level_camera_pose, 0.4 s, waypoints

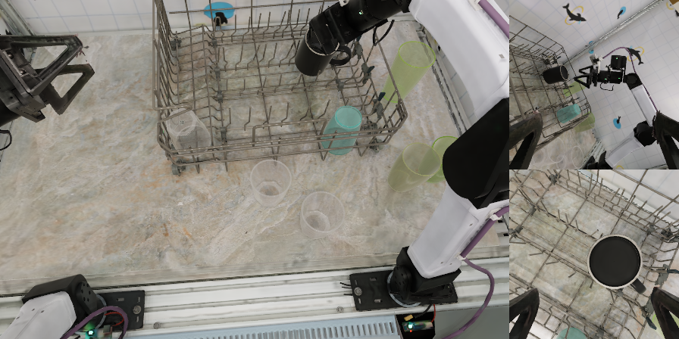R 150 455 525, -32 81 49, 80 -5 60, 95. L -223 311 305, 79 1 61, 33 -85 -41, 96. Camera 686, 0 90 44, 100 0 0
R537614381468581549580495560095 L444578326579501561533415459096

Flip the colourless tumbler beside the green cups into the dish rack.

R538611363469586540578498563096
